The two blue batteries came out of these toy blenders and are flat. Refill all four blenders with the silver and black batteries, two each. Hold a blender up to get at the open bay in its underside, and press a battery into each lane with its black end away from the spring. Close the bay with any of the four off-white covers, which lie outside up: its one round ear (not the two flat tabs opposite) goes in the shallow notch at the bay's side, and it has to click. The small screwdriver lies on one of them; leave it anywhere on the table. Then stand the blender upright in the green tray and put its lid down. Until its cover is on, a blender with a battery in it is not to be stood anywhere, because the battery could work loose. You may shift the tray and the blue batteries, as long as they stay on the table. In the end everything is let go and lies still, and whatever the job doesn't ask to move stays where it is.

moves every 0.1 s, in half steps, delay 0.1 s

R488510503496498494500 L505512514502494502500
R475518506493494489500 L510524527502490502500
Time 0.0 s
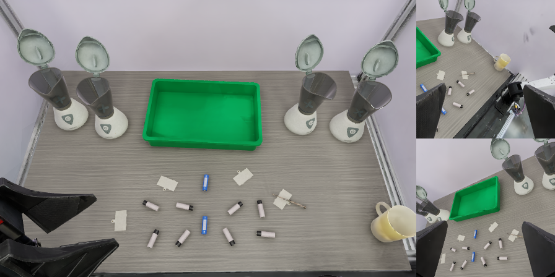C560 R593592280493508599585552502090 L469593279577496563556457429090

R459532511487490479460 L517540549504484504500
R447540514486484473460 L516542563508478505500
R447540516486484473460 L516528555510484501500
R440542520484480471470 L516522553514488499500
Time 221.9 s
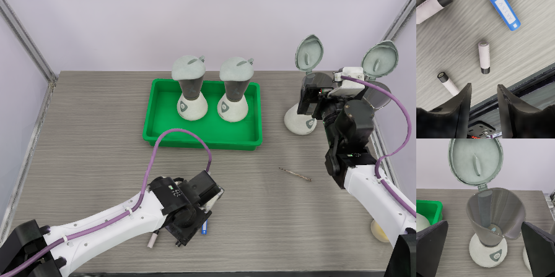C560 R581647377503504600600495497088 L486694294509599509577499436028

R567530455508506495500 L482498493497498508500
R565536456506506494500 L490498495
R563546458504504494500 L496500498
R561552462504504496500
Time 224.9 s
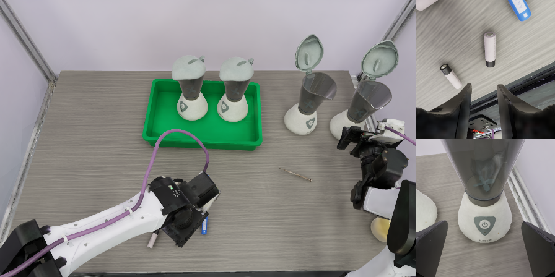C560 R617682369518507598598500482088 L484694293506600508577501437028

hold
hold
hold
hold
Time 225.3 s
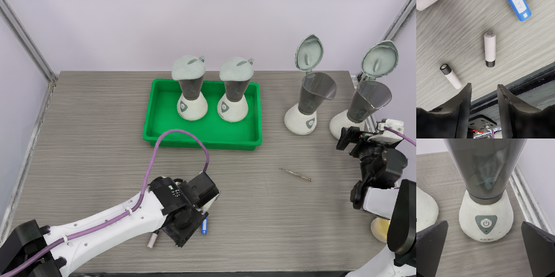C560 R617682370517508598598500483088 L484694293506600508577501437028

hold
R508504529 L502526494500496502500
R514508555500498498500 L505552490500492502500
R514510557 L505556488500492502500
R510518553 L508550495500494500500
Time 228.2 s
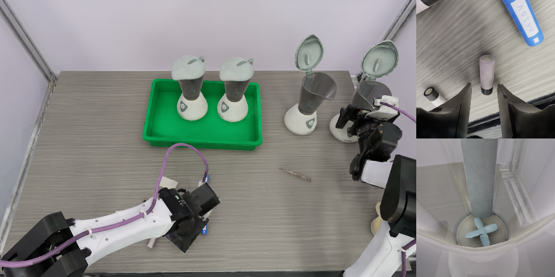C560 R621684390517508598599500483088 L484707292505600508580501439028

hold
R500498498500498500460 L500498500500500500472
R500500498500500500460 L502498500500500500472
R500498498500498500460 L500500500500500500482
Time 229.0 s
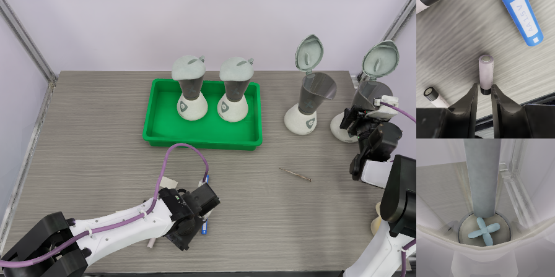C560 R621685390517508598599500483063 L484707292505600508579501439013

R498476500 L500484500
R498452500 L500464500
R498428500 L502444500
R489422489498500504490 L504446502
R479418480500500506490 L504454502
R462418465497502516490 L502468502
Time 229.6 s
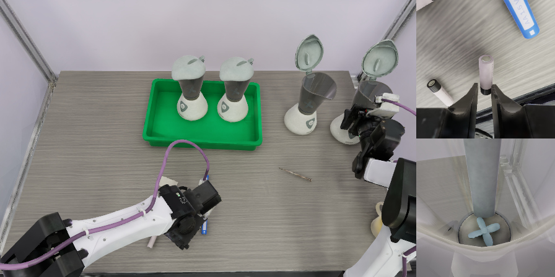C560 R620683387517516597599502483063 L485703292504600508579501439013

R447424454494504524490 L500476500
R428444441488506533490 L504476504
R420466434481506537490 L506476504
R423486428475508538490 L508478505504500494490
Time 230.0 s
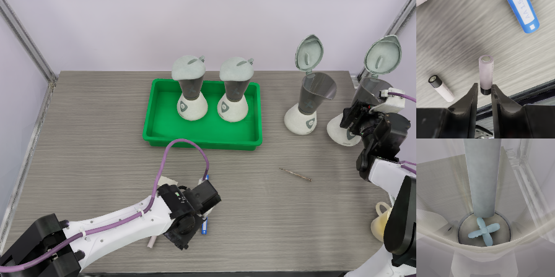C560 R612675381515524596598512482063 L484702292503600507579502439013

R429498425473512538490 L506484504
R452498440480512529490 L502492502
R452498438480512529490
R452498434480512529490
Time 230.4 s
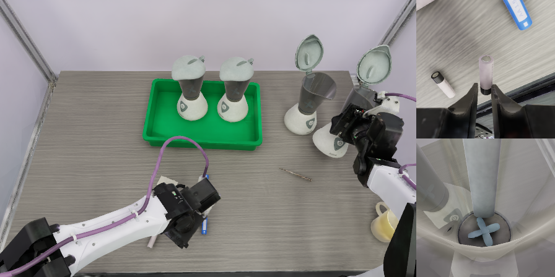C560 R603677372513540591594524476063 L484699292505600508579501439013

R460496443484510523490
R452490436484508525490
R450490434482510525490
R458492441484510523490
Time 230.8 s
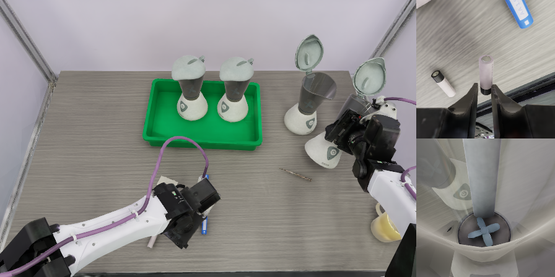C560 R597678363511551585590532469063 L484699292505600508579501439013

R453494433482508525490
R451496426480510527490
R458500435482508523490
R451498430480508525490
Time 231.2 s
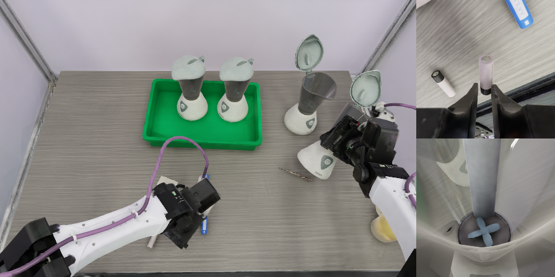C560 R590677354507561579585538463063 L484699292505600508579501439013

R449498426480508529490
R454498435482506525490
R451494430480506527490 L502484500498496500490
R443492426478504531490 L504466498498492498490
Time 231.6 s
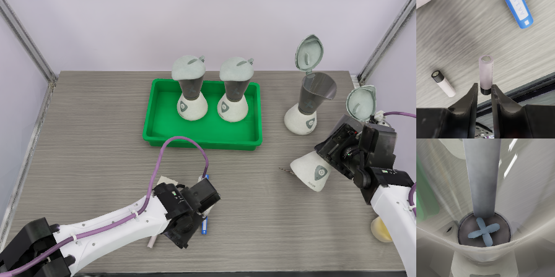C560 R585677345504569572579542456063 L484699292505600509579501439013

R448494436480502529490 L504464498498492496490
R444486436480502531490 L505444492496484494490
R444478440482502531490 L503426486495478490490
R444474446484502529490 L505420484493476487490
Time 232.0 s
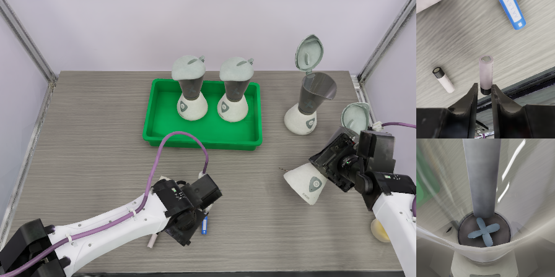C560 R579678335497578563573545448063 L486693293506599509583500444013

R440464446484500533490 L509410483493474483490
R438456447484500535490 L508410472489472485490
R443456454486500531490 L504422470487474487490
R437456451482500533490 L508418469487474487490
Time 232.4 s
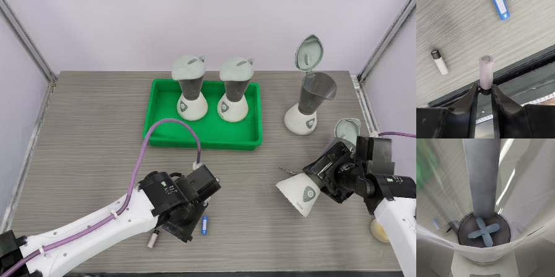C560 R572677327488583554566548442063 L489680292514598511588493453013

R434456447480498535490 L510416467487474485490
R437458453480498533490 L512422467489476487490
R435454451480498535490 L516418465489474485490
R431454449475498536490 L521416459487476485490
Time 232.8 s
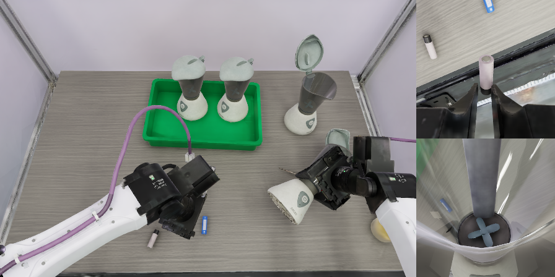C560 R565673321478586545560549437063 L492669290519598511592486465013

R435454453478498535490 L521424461487478485490
R431452453475496536490 L525422462487476485490
R429452451471496536490 L525422462485476485490
R435456455472496534490 L523430464487478487490
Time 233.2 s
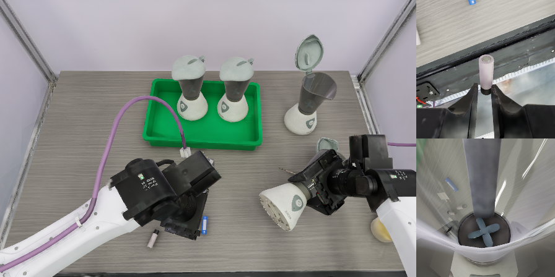C560 R558669316467587536554549432063 L496656287526596512594478475013

R433454455467494536490 L528430466487476485490
R431454453463494538490 L531434464483476485490
R437456457468496534490 L528446468485478487490
R433450453465496536490 L532442470485478483490
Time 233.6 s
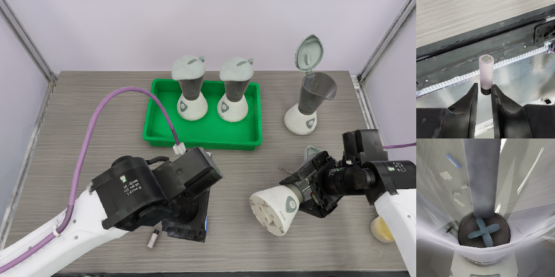C560 R551665312456587524550546427063 L501644284534593513593468485013

R433446451461496535490 L532440470483478483490
R439448456464496534490 L530446474485480485490
R441446458462496533490 L534442476485482481490
R445446456464498532490 L530450476487484483490
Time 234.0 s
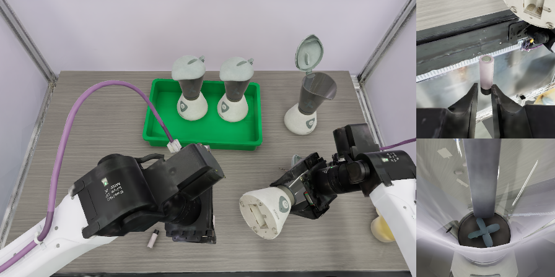C560 R544660308447584513546541421063 L505634281542590514591459495013

R449444456464498532490 L530452478487486483490
R455450461468498528490 L525462482489488485490
R460452463470498526490 L529480490489490487490
R462454467470498524490 L530492496491494489490
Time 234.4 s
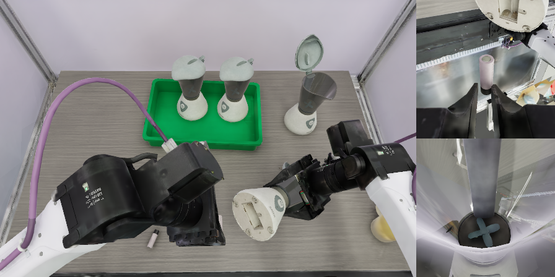C560 R540656305441581504544536417063 L508627279548586515587451503013

R464454467472498524490 L536496501491496489490
R468456470474498522490 L538496503493498489490
R470458470476498522490 L542494505495498488490
R472460470477498520490 L540490505497498486490
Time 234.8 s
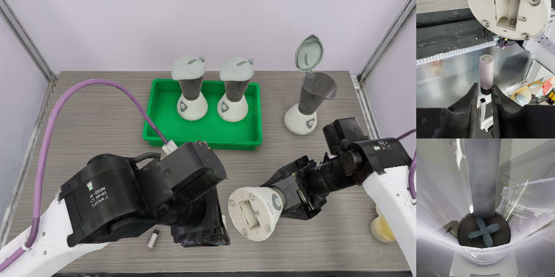C560 R537654304438578498542532415063 L511628279548586514587450507013

R470458472477498520490 L540488505497498486490
R472460472479498521490 L540486503497500486490
R476462474481500519490 L534490502497502488490
R480466477483500517490 L528492502499502490490
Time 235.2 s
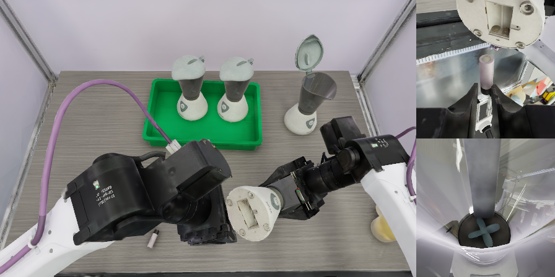C560 R535652303435576495541529414063 L514627280551585515585448509013

R481468479485500515490 L522494500499502490490
R481470479487498515490 L520494499499502492490
R481470479487498515490 L518494499499504492490
R483470479487498515490 L516496497498504494490
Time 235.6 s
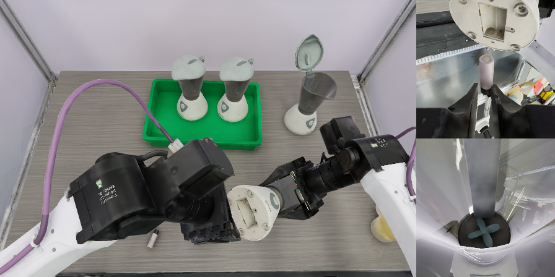C560 R535652303435575494541529413063 L515626280552584515584446509013

R485474483489498513490 L514498497498504494490
R489480487491498511490 L510500499
R492488493493500508490 L506502498
R496494498 L502506498
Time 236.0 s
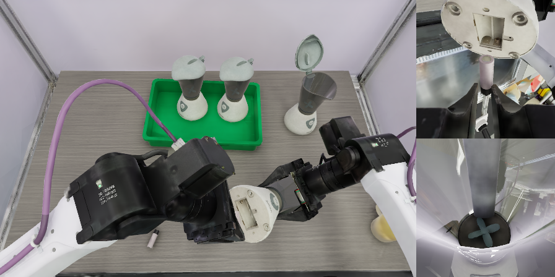C560 R533648300431572490540527412063 L516625280555582514582443508013

R498498500 L500508500
L498508500
L498506500
L498506500
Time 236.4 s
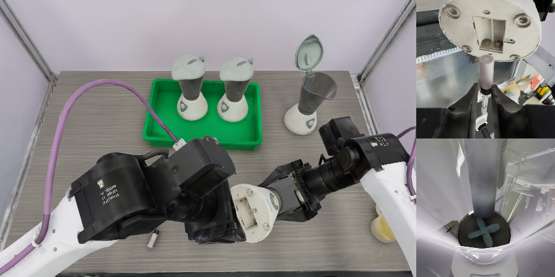C560 R533648300430571490539526412063 L517625280555582514582443508013

L498504500
hold
hold
hold
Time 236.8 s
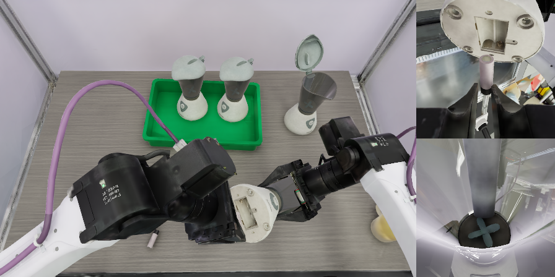C560 R533648300430571490539526412063 L517626280555583513582444509013

L496508504504504498490
L492518505507508492490
L495518508507508492490
L499498508507506488490
L509476513509504485490
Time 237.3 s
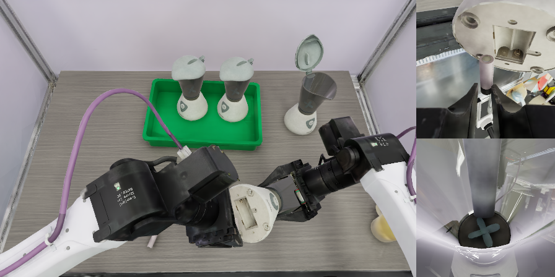C560 R533648300430571490539526412063 L516632279553584511584446506013

L509480515507502486490
L505488514505502490490
L505492514504500494490
L507496515504500494490
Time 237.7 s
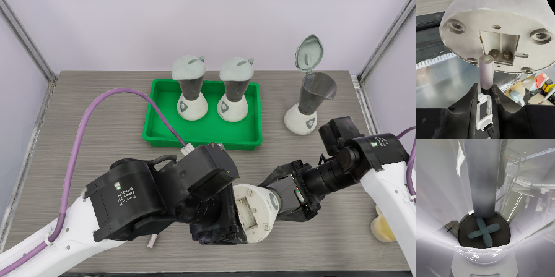C560 R533648300430571490539526412063 L518631281556582512582443504013

L509500517
L511502517
L509506517
L505512516502500498490
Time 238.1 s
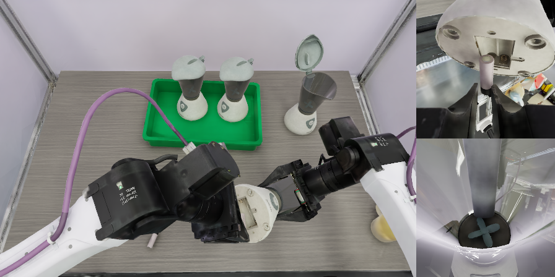C560 R533648300430571490539526412063 L519632281557581512581442504013

L499520514500500500490
L497522514500498502490
L493520514
L489520513
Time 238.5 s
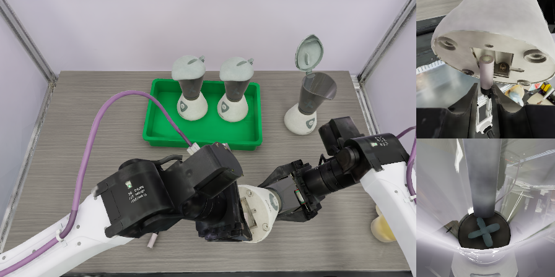C560 R533649300431572490540526412063 L521635282558581512581442504013

L489522515500498504490
R496494498 L489522519
R494492498500498506490 L490522523500498502490
R494492498499498508490 L490520529
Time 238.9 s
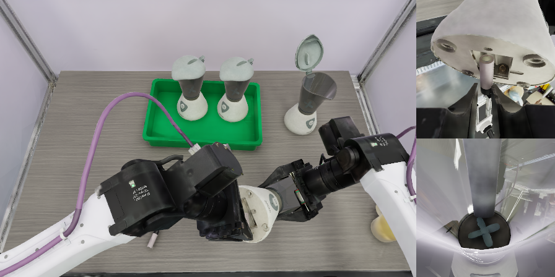C560 R534649301433573491540526412063 L521636283559580510580441504013

R494490496497500508490 L488518533504496502490
R494490496497500508490 L487510545508494505490
R494492496498500506490 L484504555512492507490
R494492494498500506490 L483496567518488507490
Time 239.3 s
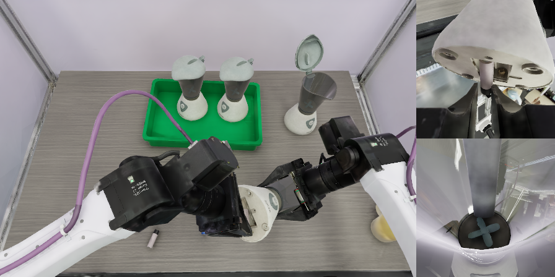C560 R534649301432573492540527412063 L521636285561579510579439503013

R496492494498498506490 L485492575521484510490
R497494492 L487494573522482508490
R499496492 L491494572526480508490
R499498492 L493492574530474506490
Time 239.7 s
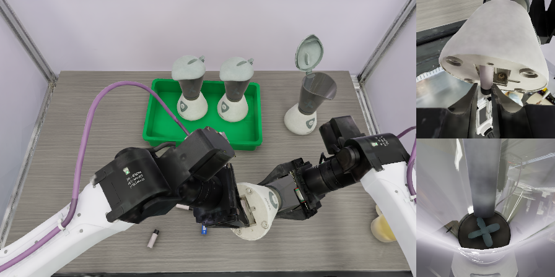C560 R533648302431572492538527412063 L520634288560579513580440503013

R499500492 L495492576536468507490
R501500492 L497494574540464505490
R501500492 L499498574540460503490
R501502492 L501502576538460501490
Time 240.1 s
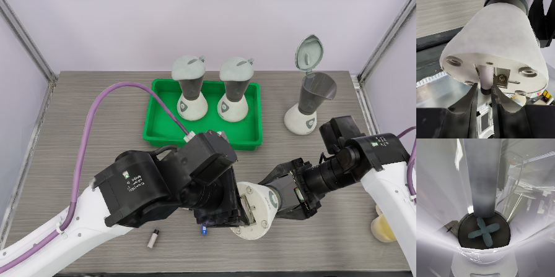C560 R533648302430571492538527411063 L520634289557579520581441501013

R501502492 L501506574534460498490
R501502492 L503510572532460498490
R500502494 L503510574530462498490
R500502494 L501508576526464500490
